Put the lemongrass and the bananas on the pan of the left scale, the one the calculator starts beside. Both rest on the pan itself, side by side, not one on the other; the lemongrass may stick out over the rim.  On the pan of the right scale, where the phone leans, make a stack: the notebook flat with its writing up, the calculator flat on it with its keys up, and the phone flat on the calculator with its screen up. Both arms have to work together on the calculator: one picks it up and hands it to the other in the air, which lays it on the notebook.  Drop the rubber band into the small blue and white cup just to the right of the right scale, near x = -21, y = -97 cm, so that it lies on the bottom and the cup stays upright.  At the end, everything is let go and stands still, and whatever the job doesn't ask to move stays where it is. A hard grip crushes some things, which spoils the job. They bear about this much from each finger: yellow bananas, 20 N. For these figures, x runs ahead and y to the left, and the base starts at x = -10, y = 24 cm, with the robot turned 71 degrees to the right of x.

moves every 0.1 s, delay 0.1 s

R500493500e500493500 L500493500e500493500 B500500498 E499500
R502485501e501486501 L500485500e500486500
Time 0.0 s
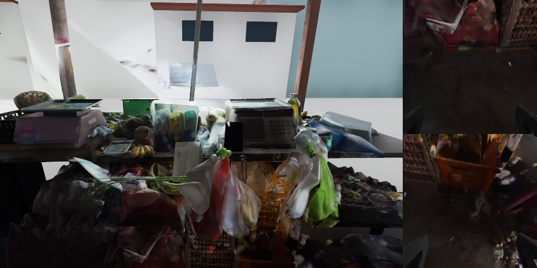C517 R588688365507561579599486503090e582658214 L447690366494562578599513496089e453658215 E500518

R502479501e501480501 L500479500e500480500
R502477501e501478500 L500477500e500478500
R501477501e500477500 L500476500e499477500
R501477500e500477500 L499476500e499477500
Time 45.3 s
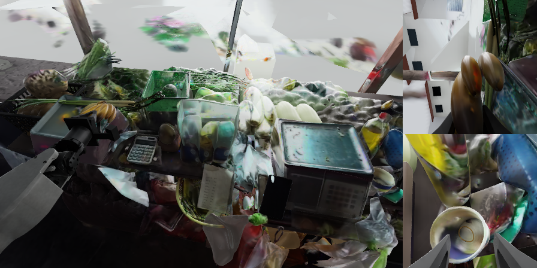C546 R673648345527562573594500465044e649611197 L409609380502516599500599484024e371610224 E510547

L444504517492499500500
L445508516492499500500
L446509516492499500500
L459513513494499500500
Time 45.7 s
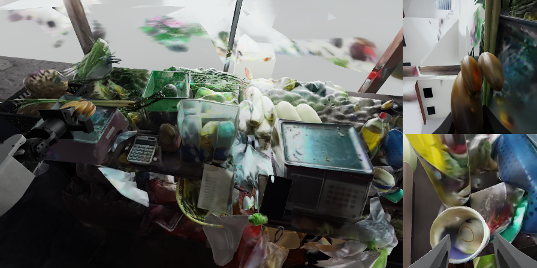C546 R673648345527562573594500465044e649611197 L388612386502525597499597475024e368605226 E510547

L470514511496499500500
L487517507
L495519505
L497514503496500499514
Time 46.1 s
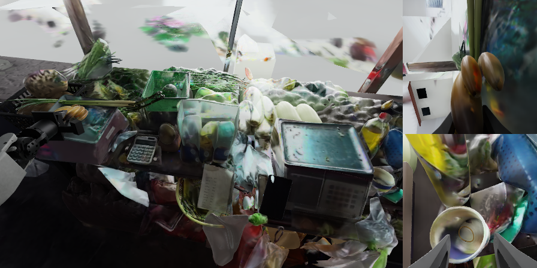C546 R673648345527562573594500465044e649611197 L381622389501529596499596471027e366603229 E510547

L496509502493500499500
L496506502491499499510
L497508500489499499500
L498509499490500499507
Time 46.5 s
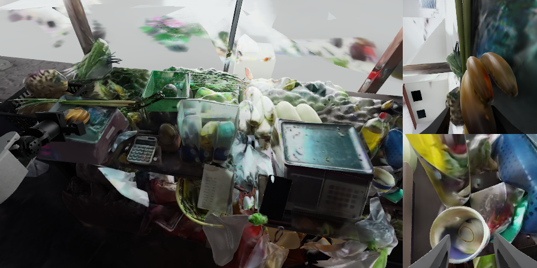C546 R673648345527562573594500465044e649611197 L381622390501536593499593464039e366601231 E510547

L498509498491500499506
L497508498494499499500
L498507498496499499500
L497507498496499499500
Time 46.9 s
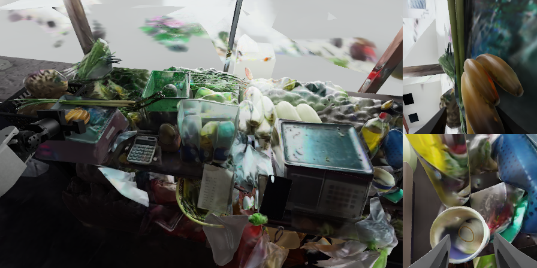C546 R673648345527562573594500465044e649611197 L382623390502540591498591460045e365599232 E510547

L497507498496499499500
L497507498497499499500
L498507497497499499500
L498505498
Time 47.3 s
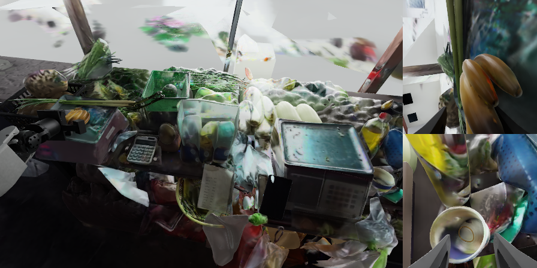C546 R673648345527562573594500465044e649611197 L381624390501541591499591459045e365599232 E510547

L498503498
hold
hold
hold
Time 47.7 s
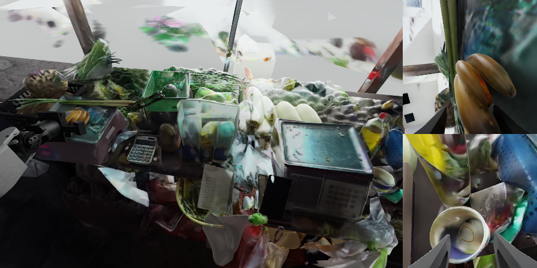C546 R673648345527562573594500465044e649611197 L381625389501543590499590457045e364599232 E510547

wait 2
L500498500
L500498500
L500498500
L500498500
L500498500
L500496492
L500494484
L501494474
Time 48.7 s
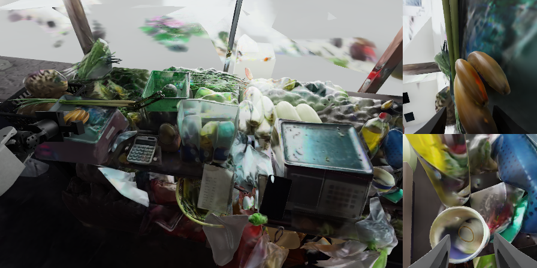C546 R673648345527562573594500465044e649611197 L379621388500542591499591458045e364599229 E510547

L504500466
L510504463
L518504465
L535503468
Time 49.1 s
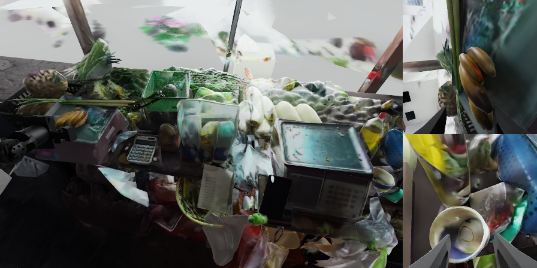C546 R673648345527562574594500465044e649611197 L382619375501542591500591458045e365600219 E510547

L547501470
L554504472
L554505473
L550513479497501500500
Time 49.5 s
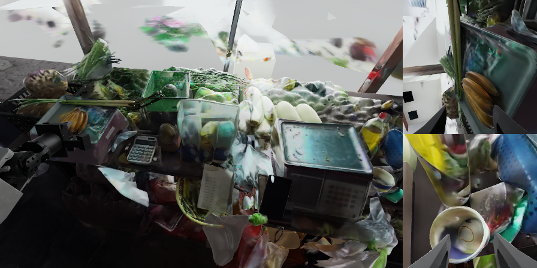C546 R673648345527562573594500465044e649611197 L401617366500541591500591459045e367603214 E510547

L549517484497501500500
L547525492496500499495
L543527501496499500495
L540532511496500500494
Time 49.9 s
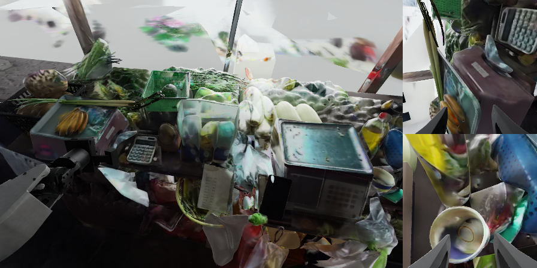C546 R673648345527562574594500465044e649611197 L420630360500547588501588453040e368605217 E510547

L535536518496500501494
L526540527496498501494e521527536
L525545533495499501494e527533538
L522548540494500500494e532535540
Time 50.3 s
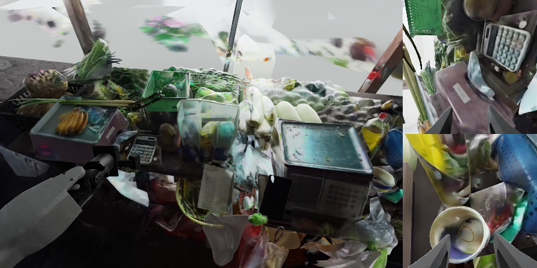C546 R673648345527562573594500465044e649611197 L429643367499551586500586449030e373612228 E510547

L520553545493500499494e535535543
L514552553493501499494e536531547
L509551559493502500494e537528550
L504549565493503500494e538525553
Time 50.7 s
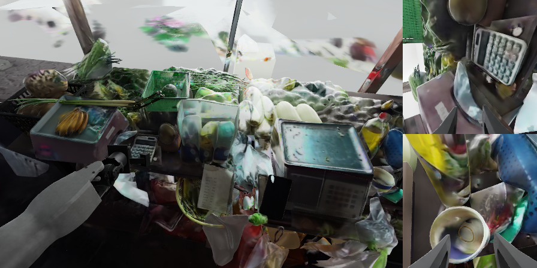C546 R673648345527562573594500465044e649611197 L431655377500556583500583444022e379618237 E510547

L501549568493503500494e539522555
L499548569493503500494e541519557
L498548570493504500494e543516559
L498547567494504500494e544514557
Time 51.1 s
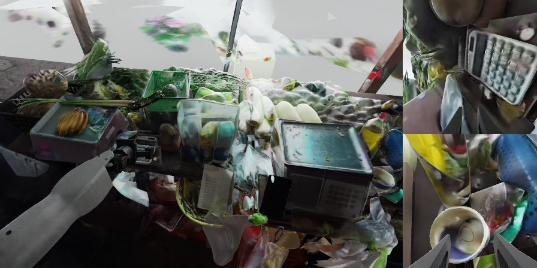C546 R673648345527562573594500465044e649611197 L430667393501560580498580440013e388624250 E510547

L499546562494503500495e545511556
L503543552496502499495e542510547
L507539541497502499495e539508539
L509530526e529506526
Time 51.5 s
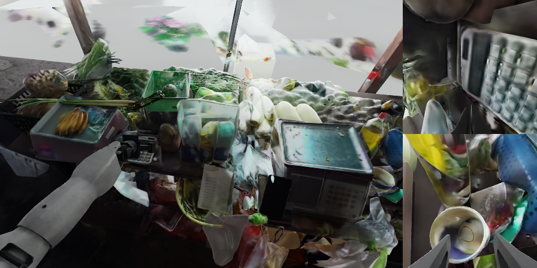C546 R673648345527562573594500465044e649611197 L427682410503564577497577436000e399627262 E510547

L510520512
L509513502
L503516498
L504516497
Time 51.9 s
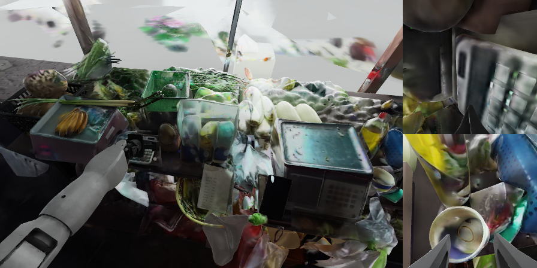C546 R673648345527562573594500465044e649611197 L428687414503564577498577436000e405629268 E510547

L506515498
L509513497
L508510497
L507506498
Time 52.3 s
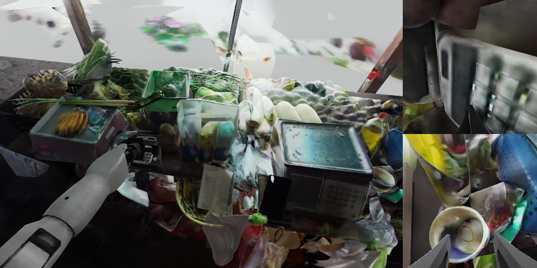C546 R673648345527562573594500465044e649611197 L428691414503564577498577436000e406630268 E510547

L506505497
L506505497
L506504497
L506505497
L506505497
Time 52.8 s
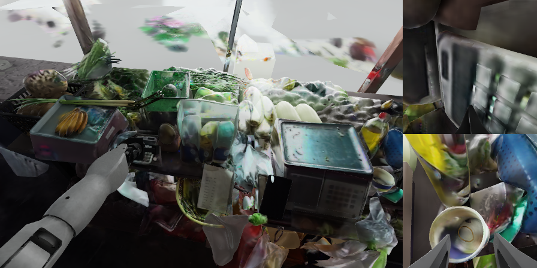C546 R673648345527562573594500465044e649611197 L429691414503564577497577436000e407630268 E510547

L506503497
L505502497
L503500499
L502500499
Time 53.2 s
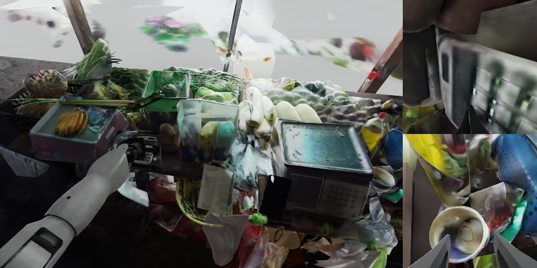C546 R673648345527562573594500465044e649611197 L429691414503563577497577437000e407630268 E510547

L502500499
L502500499
L502500499
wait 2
L501502498
L501504498
L500507495
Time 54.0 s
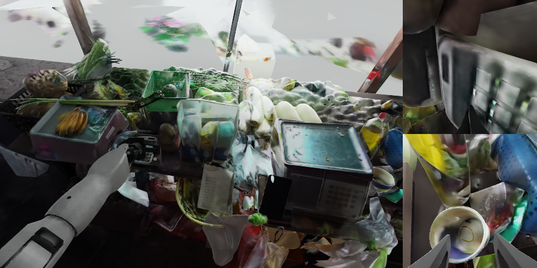C546 R673648345527562574594500465044e649611197 L430691414503563577497577437000e407630268 E510547

L500509492
L498510484
L497510477
L495511473
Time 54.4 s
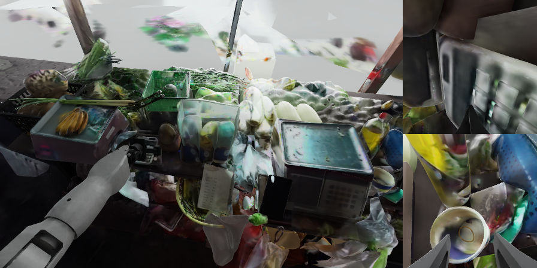C546 R673648345527562573594500465044e649611197 L431691412504561579496579439000e406631266 E510547

L492511473
L490512472497499501500
L490512472497499501500
L490512471497498501500
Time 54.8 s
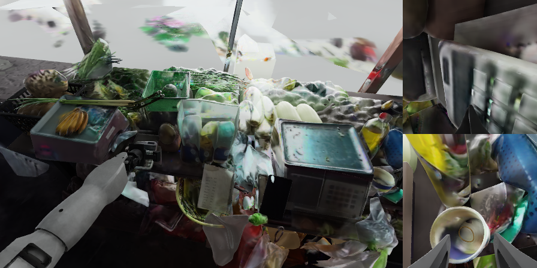C546 R673648345527562573594500465044e649611197 L431692403505560579496580440000e402631258 E510547

L489513471496498501500
L490507478496499501500
L491500485496499500500
L491489490497498500500
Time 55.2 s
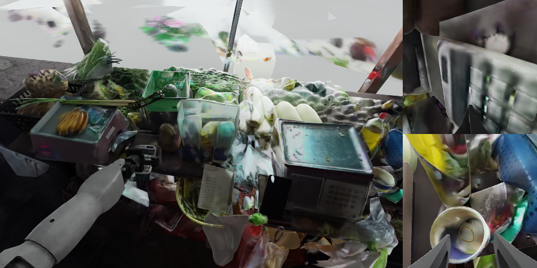C546 R673648345527562573594500465044e649611197 L431692397505563578497578437000e398631253 E510547

L492478494
L490477486506500501508
L488476479513501500508
L485488470513501500513
